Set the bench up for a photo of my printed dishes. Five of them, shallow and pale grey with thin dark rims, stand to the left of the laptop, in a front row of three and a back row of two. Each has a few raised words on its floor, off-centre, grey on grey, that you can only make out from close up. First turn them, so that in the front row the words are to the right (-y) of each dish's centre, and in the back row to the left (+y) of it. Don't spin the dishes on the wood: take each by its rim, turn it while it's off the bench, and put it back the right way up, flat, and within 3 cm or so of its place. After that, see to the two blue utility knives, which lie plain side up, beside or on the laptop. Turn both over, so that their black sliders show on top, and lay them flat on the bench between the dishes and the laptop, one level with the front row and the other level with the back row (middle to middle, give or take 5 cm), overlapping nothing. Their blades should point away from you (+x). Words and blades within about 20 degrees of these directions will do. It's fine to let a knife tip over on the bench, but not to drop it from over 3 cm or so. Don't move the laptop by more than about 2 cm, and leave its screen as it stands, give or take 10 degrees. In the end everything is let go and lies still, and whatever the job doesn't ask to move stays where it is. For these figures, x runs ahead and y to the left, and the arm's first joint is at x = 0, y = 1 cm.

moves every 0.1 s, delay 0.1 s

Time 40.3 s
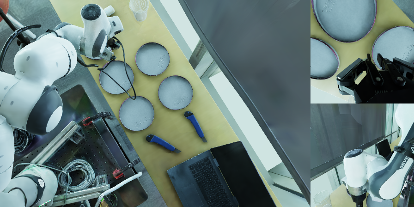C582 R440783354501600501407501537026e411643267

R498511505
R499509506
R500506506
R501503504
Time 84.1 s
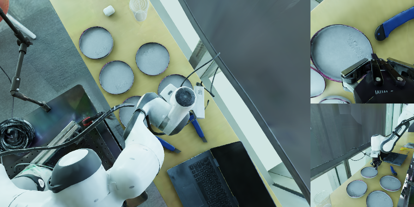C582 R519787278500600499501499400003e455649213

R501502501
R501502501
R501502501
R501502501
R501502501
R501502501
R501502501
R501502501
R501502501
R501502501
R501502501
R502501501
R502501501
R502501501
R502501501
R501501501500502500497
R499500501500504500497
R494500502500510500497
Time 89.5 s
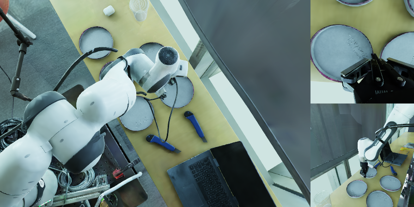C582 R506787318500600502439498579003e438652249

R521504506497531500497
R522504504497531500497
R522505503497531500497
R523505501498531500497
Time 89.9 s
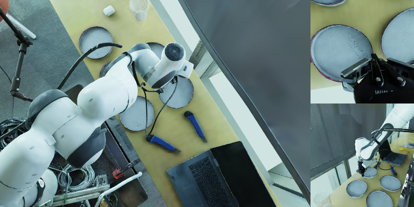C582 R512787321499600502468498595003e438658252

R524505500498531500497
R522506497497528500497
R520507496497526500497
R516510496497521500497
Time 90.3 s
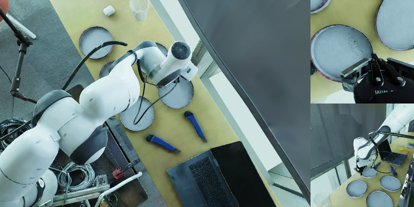C582 R517787322500600502492498600003e438663252

R512513496497516500497
R508512495497511500497
R505512495497507500497
R504512494497505501497
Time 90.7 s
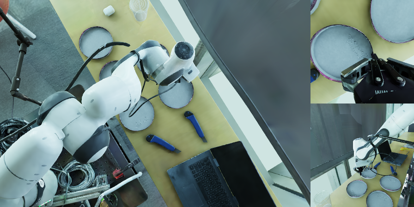C582 R520789322500600502504498600003e438669253

R503512493497504501497
R503510493498504500497
R504509492498504500497
R504508492498504500497
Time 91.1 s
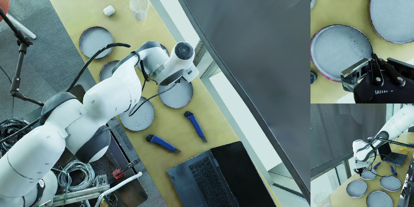C582 R520792323500600502505498600003e438672253

R504506492498504500497
R504504492498504500497
R504503492498504500497
R504503492498504500497
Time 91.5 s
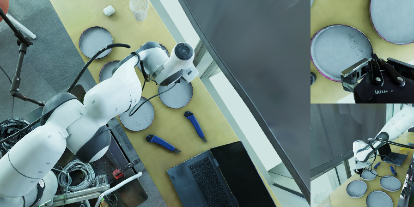C582 R520793323500600502505498600003e438674253

R504503492498504500497
R503503492498503500497
R502502494
R501501496
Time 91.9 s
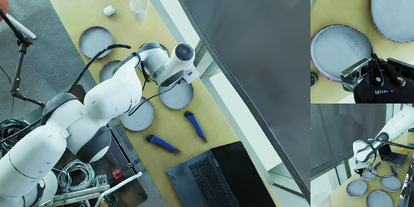C582 R521794321500600501508499600003e438674252

hold
hold
hold
hold
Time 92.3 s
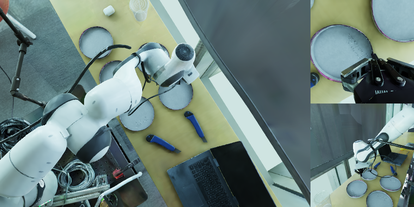C582 R521794321500600500509500600003e438674252

R500499499499500500524
R500498499499500500524
R500493500500500500521
R501488499500499500513
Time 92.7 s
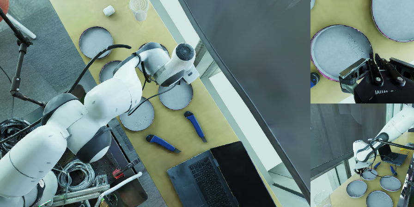C582 R521793321500600500509500600022e438674252

R501479495499497500500
R502469491498494500500
R502465483497487500500
R502464476496481500500
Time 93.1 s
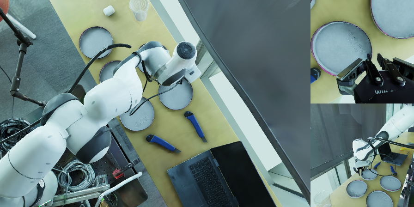C582 R523790321501600500506500600026e439672252

R501469468495476500500
R500475464494473501500
R498480462494471501523
R498482463494471501523
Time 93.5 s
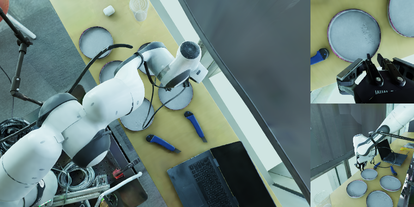C582 R528782314504600495485505599028e440664250

R497484465494470502521
R498484467495470502512
R498486469495470502500
R498487469495470502500
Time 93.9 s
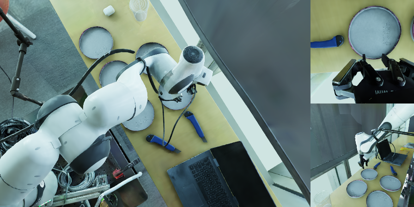C582 R531779303506599488459513590050e441658248

R499488470495470502500
R499489471496470503500
R500490472496470503500
R500491473496470503500
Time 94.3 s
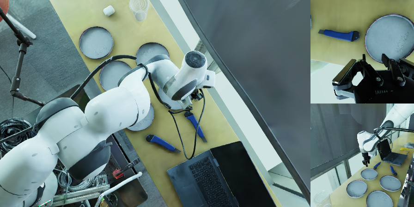C582 R535777293508598482436518574050e443655245

R500493473496469503500
R500494474495469504500
R500496474495470504500
R500497474495470505500
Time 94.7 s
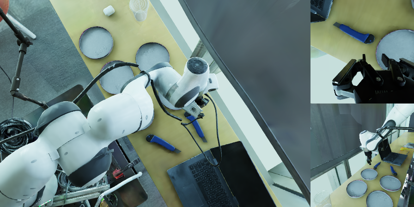C582 R539776282511597476416522549050e444652241

R501498475495470505500
R501499475495470505500
R501500476495470506500
R501501476495470506500
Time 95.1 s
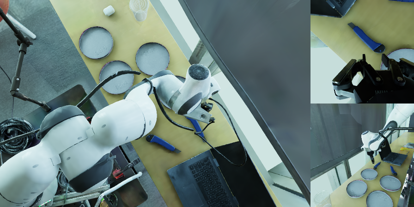C582 R542777272513595471405520523050e446652238

R501503477495470506500
R502504477495470507500
R502506477495470507500
R503508478495471508500
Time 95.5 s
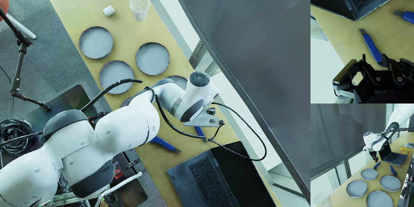C582 R545778264515593466401516499050e448652236

R503511480495472507500
R502512485496475507500
R501513490498478506500
R499511497500484504500
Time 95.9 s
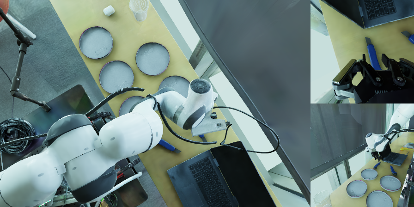C582 R548780254517591462404507473050e449653233

R499509500501486504500
R498508501501487503500
R499508501501487503500
R499508501501488503500
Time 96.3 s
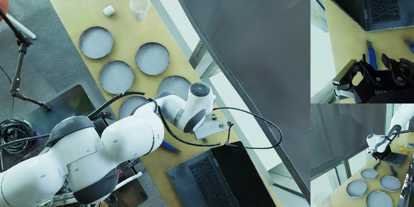C582 R548781252518590461407504465050e450654232

R499509501501489503500
R499509501501489503500
R500509502501489503500
R499507504502491502500
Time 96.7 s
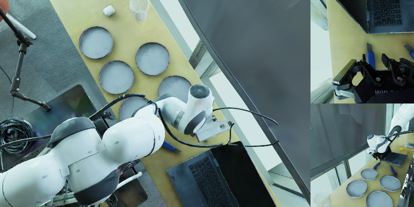C582 R549783249519589459410500457050e450654232

R499506507503493502500
R499505508503494501500
R499504509504495501500
R499504509504495501500
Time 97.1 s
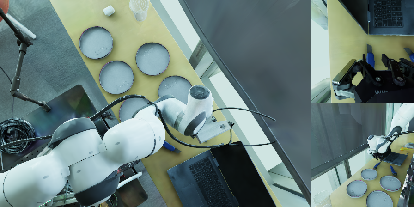C582 R549783248519589459410499455050e451655231

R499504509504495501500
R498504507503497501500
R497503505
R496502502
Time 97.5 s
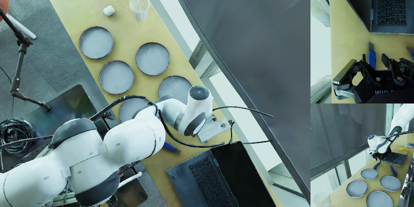C582 R549784250520590462412499452050e451655231

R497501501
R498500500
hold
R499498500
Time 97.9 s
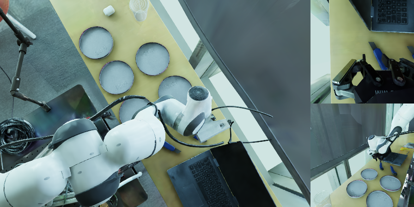C582 R549785251520591463412499452050e451655231

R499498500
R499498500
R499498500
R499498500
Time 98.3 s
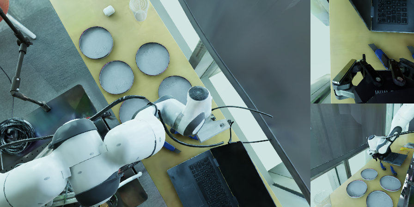C582 R549785251520591463412499452050e451655231

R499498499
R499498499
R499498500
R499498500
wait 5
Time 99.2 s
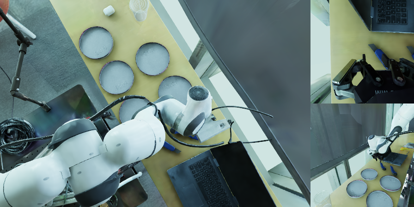C582 R549784251520591463412499452050e451654231

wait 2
R499499499501498500500
R499497499501496501500
R498493498502491503500
R497490496504486505500
R496488494505481506500
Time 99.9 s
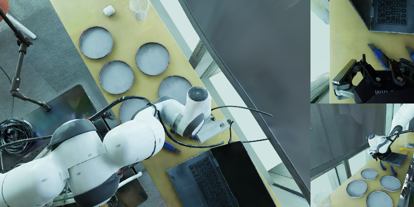C582 R548783251520592465415498447050e451652229

R494487492506478507500
R492490491506475507500
R491494491506473507500
R490500492506473506500
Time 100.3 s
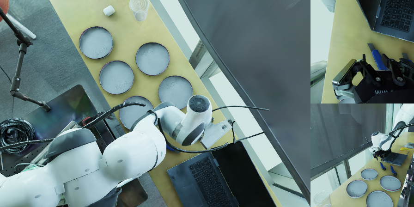C582 R547781249519595474427496432050e452647223

R491505493506474505500
R493506494505480503500
R495507495504483502500
R497507497503485501500
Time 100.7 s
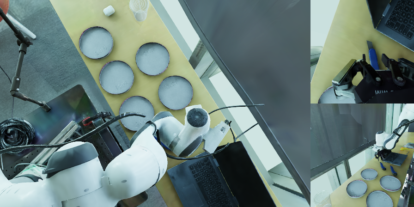C582 R544782247518597485445497416050e453643215

R498507498503485501500
R500505498502489500500
R501505497502491500500
R502506497501492499500
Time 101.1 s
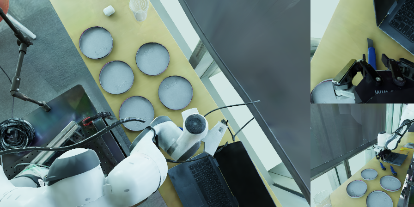C582 R542783247518598490454499411050e453643212

R503505498501493499500
R503504498501495499500
R504504499500496499500
R505503499
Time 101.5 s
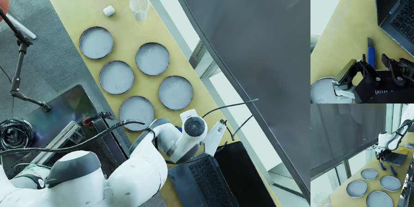C582 R541784246518598491458499409050e454643211

R505503499
R505503498
R505503498
R504504499
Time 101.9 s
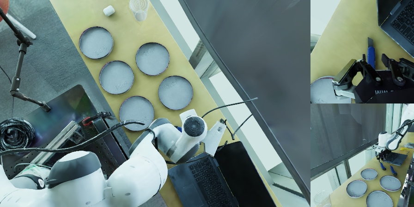C582 R542784246519598491460499408050e454643211

R503504500
R502504501
R502504501
R502503501
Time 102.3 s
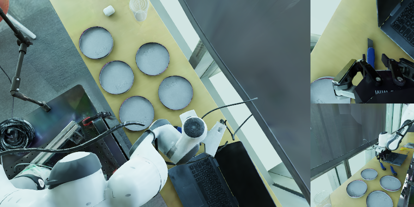C582 R542784246519598491460499408050e454643210

R503501501
R503500500
R503500500
hold
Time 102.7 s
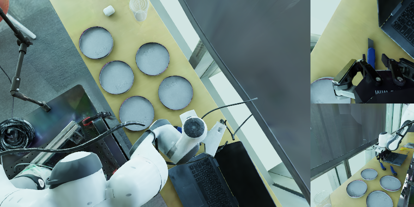C582 R543785246519598491460500408050e454644210

hold
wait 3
R499502500
R499504500500499500500
R500510499500498500500
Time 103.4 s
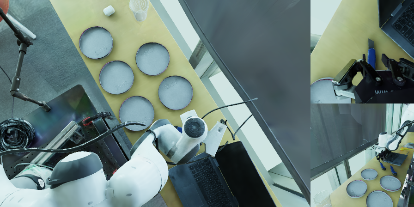C582 R543785246519598491460500408050e454645210

R500514499500497500500
R501514499
R502514499
R503512499
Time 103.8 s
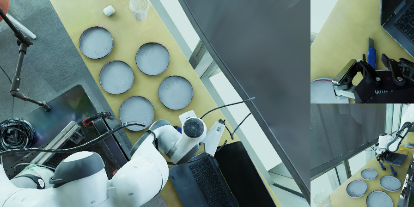C582 R542788246519598491462499407050e455647210

R503511499
R503510499500499499500
R503508499
R503507499
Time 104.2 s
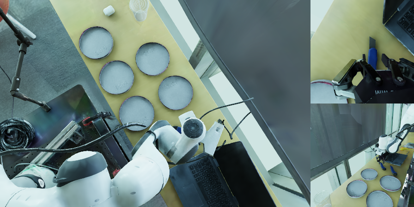C582 R542792246518598492463499407050e456650210

R503507499
R503505498
R503503498
R503501498
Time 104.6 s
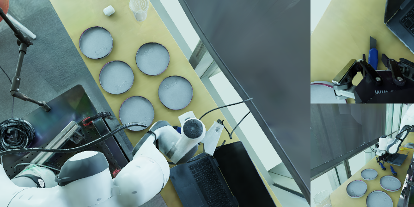C582 R542794246518598492463499407050e456651210

R503500499
R502500499
hold
hold
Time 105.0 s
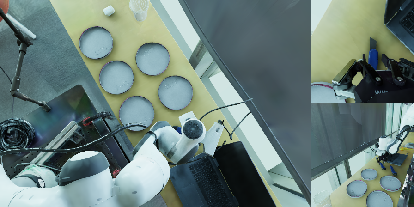C582 R543794246519598492463500407050e456651210

hold
hold
hold
hold
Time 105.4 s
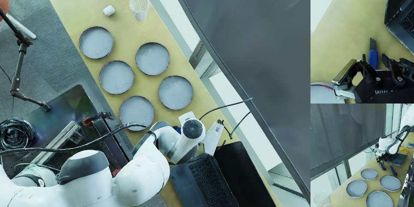C582 R543794246519598492464499407050e456651211

hold
R500499499500500500460
R500499499500500500460
R500499500501500500460
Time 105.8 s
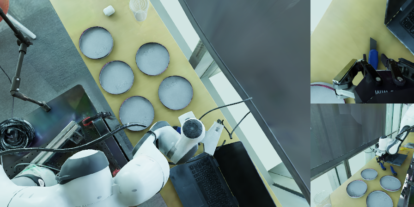C582 R543794246519598492464499407042e456651211

R500499500501500500462
R500499500500500500471
R499500499500500500472
R499500499500500501472
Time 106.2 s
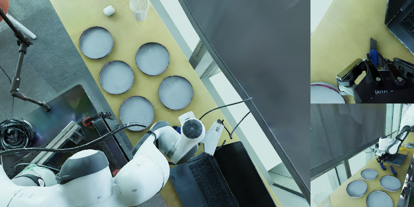C582 R543794246520598492464500407028e456651211

R499500499500500501472
R499500500
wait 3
R499496500
R499492500
R499485501501503501490
R498478501501505501490
R496476501502511501490
R492477501503517502490
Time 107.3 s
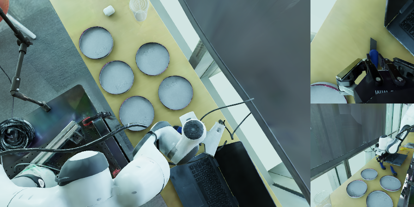C582 R545791246520598493461502408028e456650210

R488482502505523503490
R485487502505526503490
R484491502505528503490
R484493502505529503490
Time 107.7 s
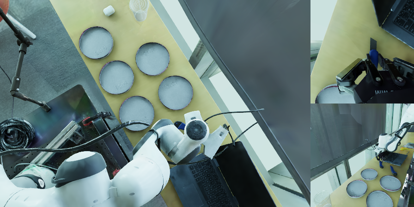C582 R544788247518598495445506417028e455648210

R484493503505530504490
R485492504505530504490
R486492504504530504490
R486491504503529504490
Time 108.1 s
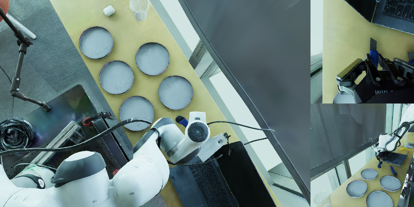C582 R542788248514599497421510439028e455648211

R486492504503529504490
R486492504503530503490
R486492503502530503490
R486492501502530504490
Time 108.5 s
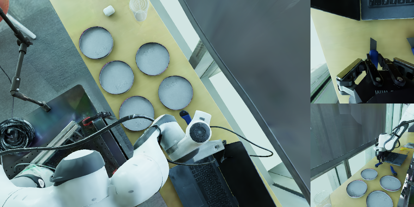C582 R541788250511599499408510461028e455647211

R487492501501530504490
R487491500501530504490
R488491500501530504490
R487492500501529504490
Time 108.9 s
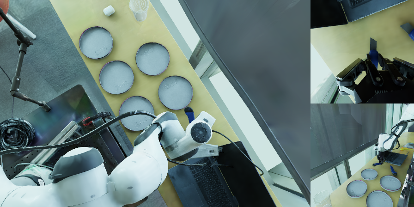C582 R539788251508600501401508489028e454647213

R487492500500529505490
R487492500500530505490
R487492501500530505490
R488491501500530505490
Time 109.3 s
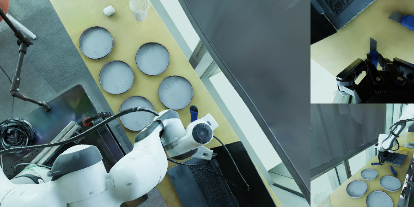C582 R537789252505600503402504518028e454646214

R488492501500530505490
R489492501499529505490
R489492501499529505490
R489492501499529505490
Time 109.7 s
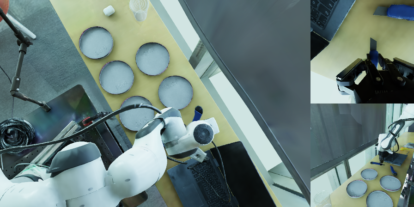C582 R536789253502600504411499545028e454646216

R489492502499530505490
R489492502499530506490
R489492502498530506490
R490492502498530506490
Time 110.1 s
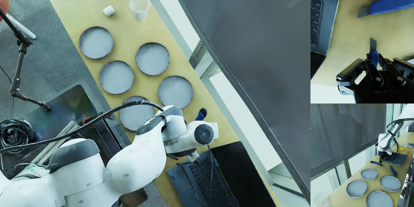C582 R534789254498600506430494571028e453646218

R491492502498529506490
R491492503498529506490
R492493503498529506490
R492493503498530506490
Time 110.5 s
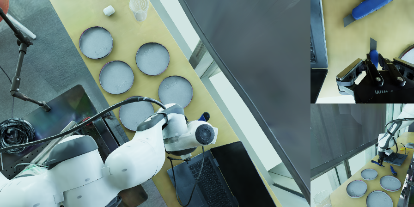C582 R532789255495600507453491588028e452645220

R492493503498530506490
R492493503497530507490
R491493503497529507490
R492494504497529507490
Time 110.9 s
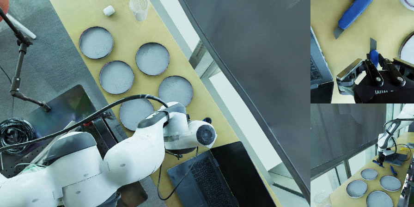C582 R530789256492599509480490598028e452646222

R492494504497529507490
R492495504497529507490
R492495504497530507490
R493496504497530507490
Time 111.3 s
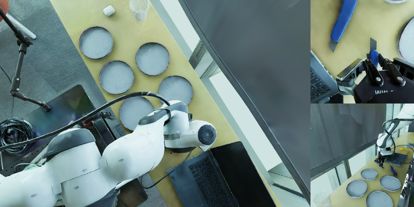C582 R529789257489599510505490599028e451646224

R493496505496529507490
R493497505496529508490
R493498505496528508490
R494500505496527507490
